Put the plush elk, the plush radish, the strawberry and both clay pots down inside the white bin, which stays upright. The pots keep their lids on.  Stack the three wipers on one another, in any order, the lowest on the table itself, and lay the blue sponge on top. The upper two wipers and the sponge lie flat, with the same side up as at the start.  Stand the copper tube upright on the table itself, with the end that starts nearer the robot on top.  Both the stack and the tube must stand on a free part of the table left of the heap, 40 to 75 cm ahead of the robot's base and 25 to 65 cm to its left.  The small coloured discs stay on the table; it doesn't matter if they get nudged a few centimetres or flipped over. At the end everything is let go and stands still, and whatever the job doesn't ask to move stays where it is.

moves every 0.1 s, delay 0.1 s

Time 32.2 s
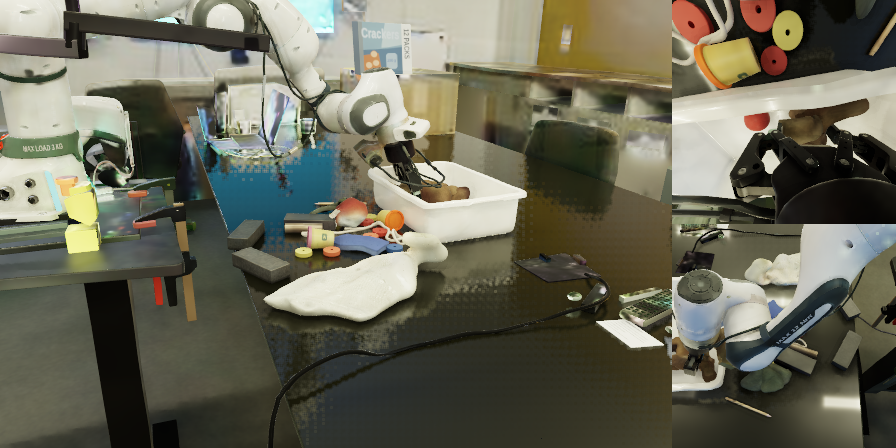C520 R554613601531594513479494598075e441502542

hold
hold
R499499502
R499499502
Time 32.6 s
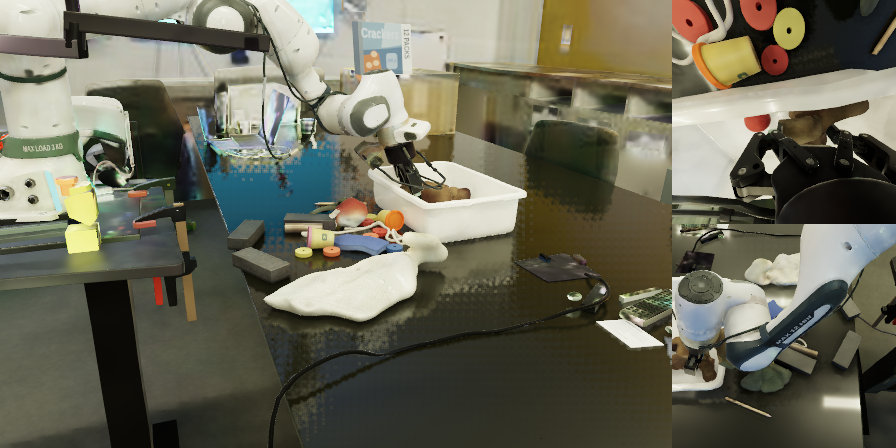C520 R554613601531594513480493598075e441502542

hold
hold
hold
hold
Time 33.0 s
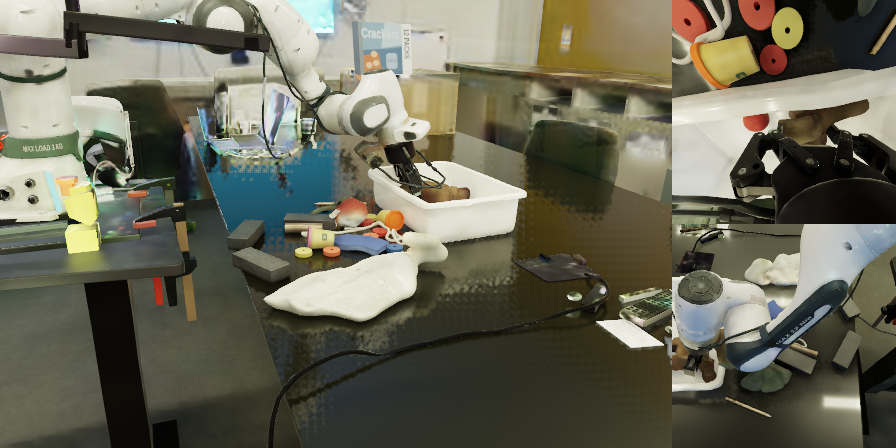C520 R554613601531594513479493598075e441502542

hold
R500499499500500500514
R500499499500500500512
R499499499500500500512
R499499499500500500507
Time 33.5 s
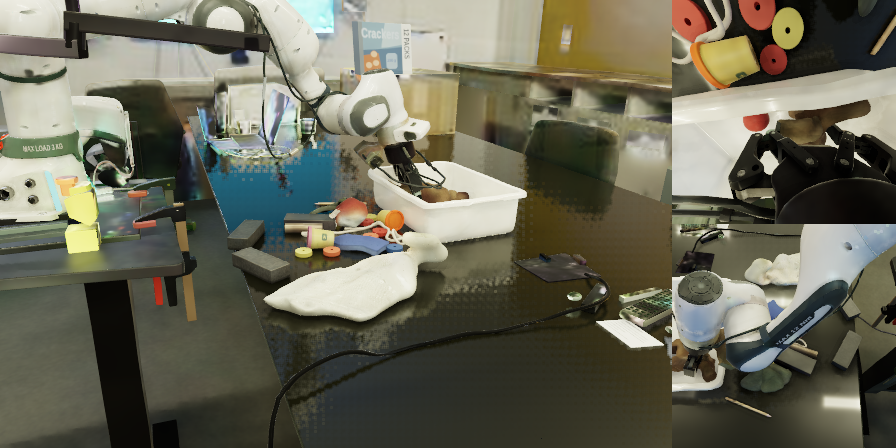C520 R554613601531594513479494598084e441502542

R499499499
R499499499
R499499499
R499499499
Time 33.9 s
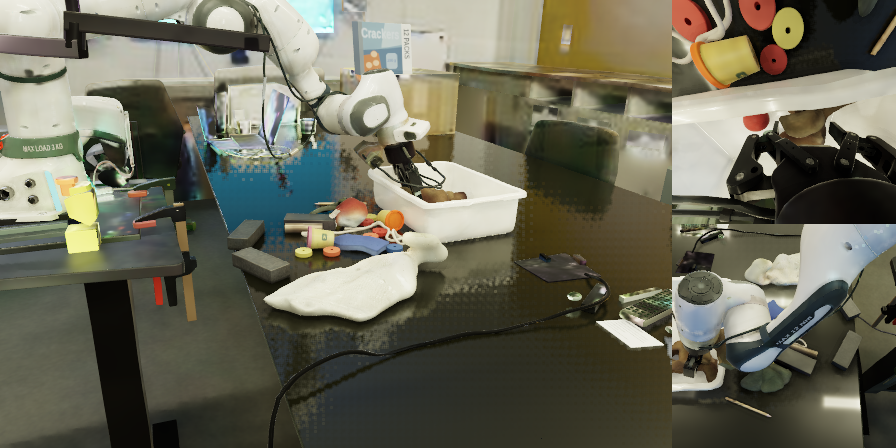C520 R554613601531594513479494598087e441502542

R499499499
R499499499
R499500500
R496484498500502502500
R492469495500503504500
R492448496500502503500
R492433496
R485426490500501501500
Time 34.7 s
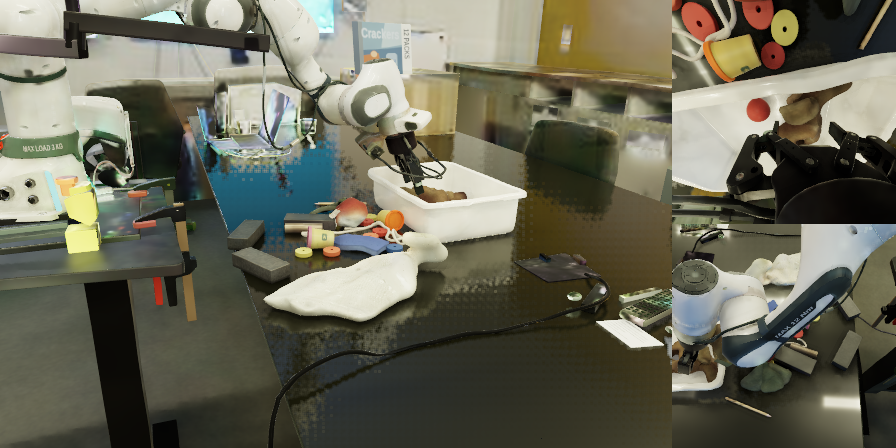C520 R555604601531594513481493598087e441495541

R478426484500502499500
R459449467500503499500
R444471453499504498500
R431492441498505499494
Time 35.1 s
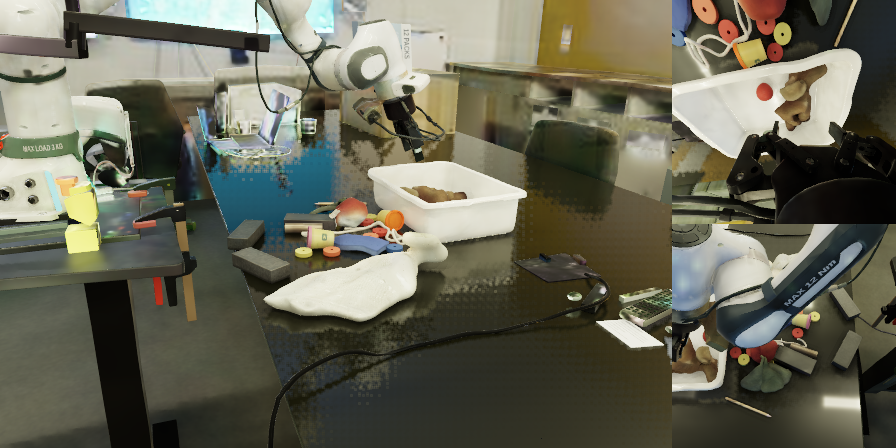C520 R552584598534593514483492598087e437475538

R424503436497505500494
R422505436498505500492
R423503438498506500500
R425500440499506500495
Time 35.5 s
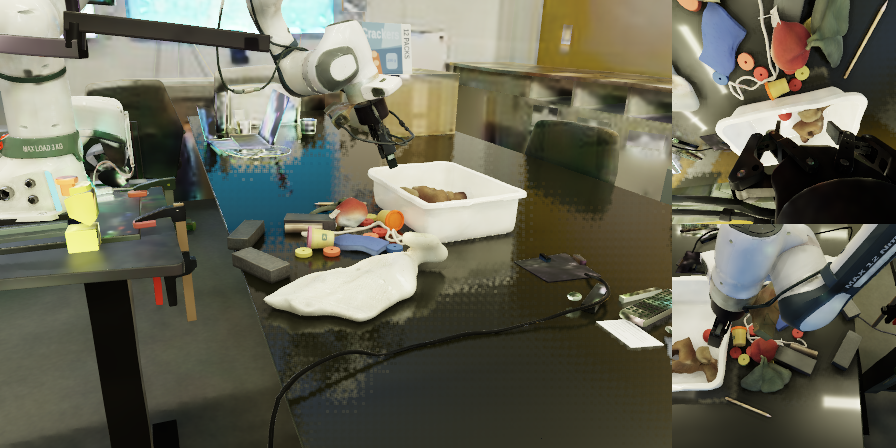C520 R533586582535593510487494599079e430458534

R427498442499506499500
R430497444500506499500
R432497445500506499500
R434497447500506499495
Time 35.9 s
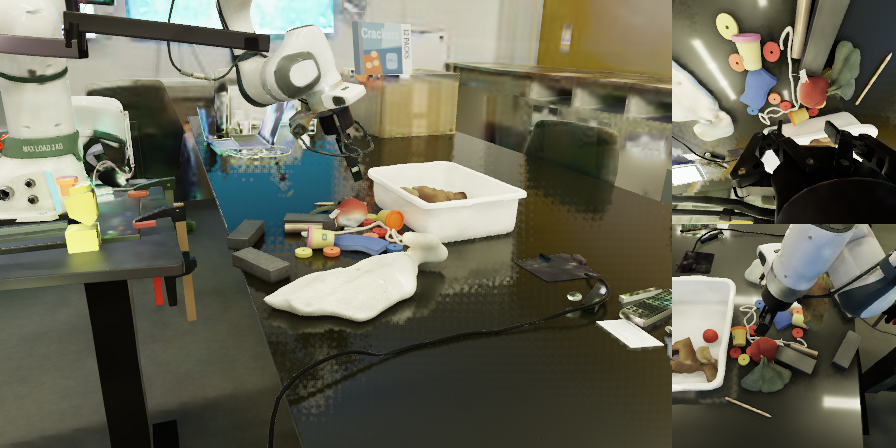C520 R515588566535594507492495600075e422448533

R436497448500506499495
R441497451499505499494
R446498455499504498500
R463499465498503499500
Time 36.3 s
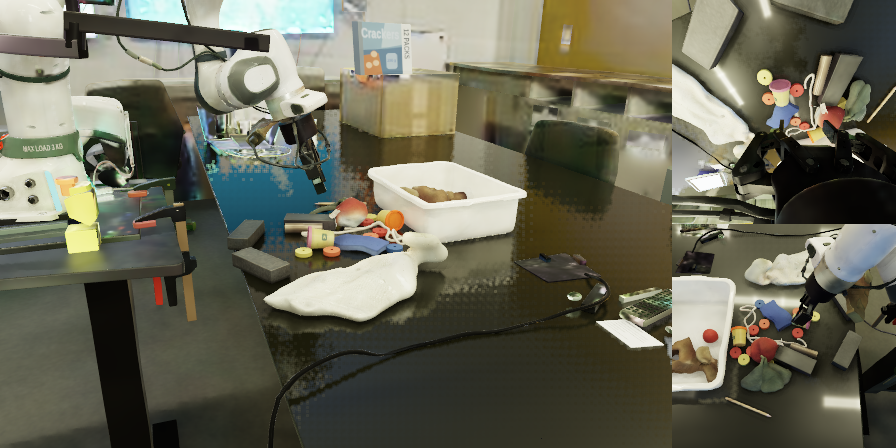C520 R492591548534594504499497600069e414441534

R478501473496501500500
R495499486497501499500
R506495494498500498500
R511494499499499497500
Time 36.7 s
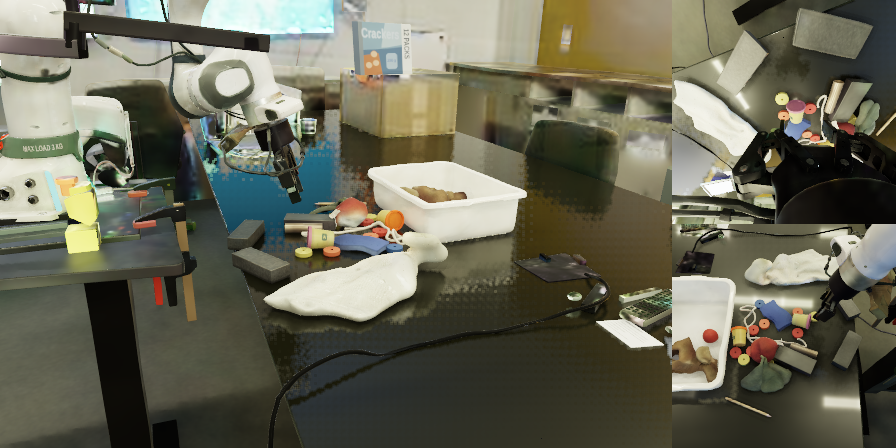C520 R481593540532595500501499600068e411439535

R512493500499499497500
R512493500499499497500
R512493500499499497500
R511494501499499497500
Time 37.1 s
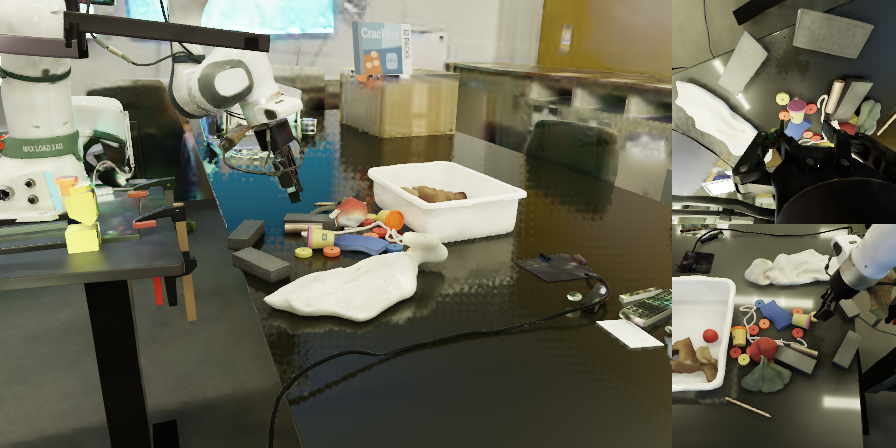C520 R481593539532595500501499600068e411439536

R509496501
R506498501
R504500500
R502501499
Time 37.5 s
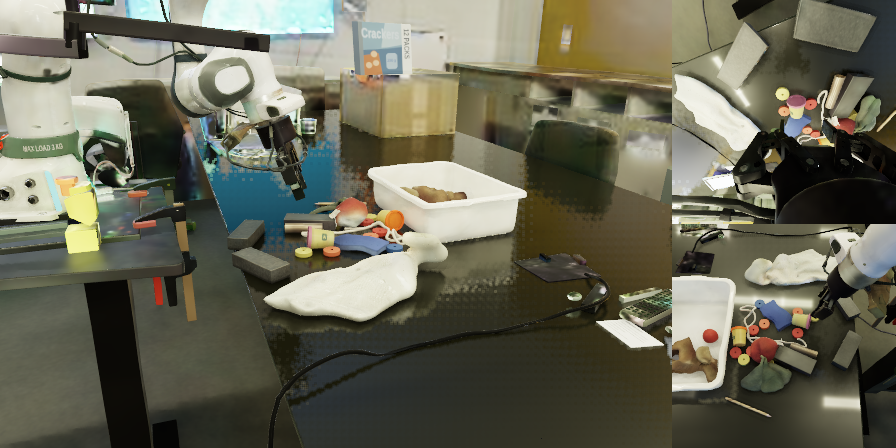C520 R483591540534594500501500600068e410439536

hold
hold
hold
hold
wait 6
